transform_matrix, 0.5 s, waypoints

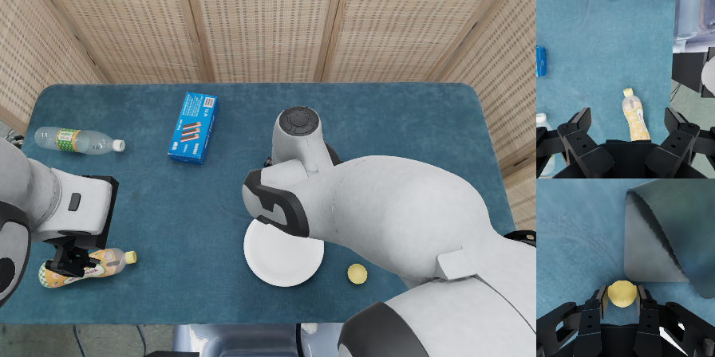R 522 -74 28, 0 0 -100, -49 -87 0, 32. L 327 253 300, -1 1 -100, -100 0 1, 85. Camera 230 -31 847, 35 1 -94, 3 -100 0
right matrix: 0.871 -0.491 -0.004 0.522 -0.491 -0.871 0.003 -0.074 -0.005 -0.001 -1.000 0.028; gripper: 0.032
left matrix: -0.005 -1.000 -0.013 0.327 -1.000 0.004 0.013 0.253 -0.013 0.013 -1.000 0.300; gripper: 0.085

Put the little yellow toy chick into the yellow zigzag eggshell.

right matrix: 0.871 -0.491 -0.003 0.508 -0.491 -0.871 0.003 -0.085 -0.005 -0.001 -1.000 0.066; gripper: 0.000
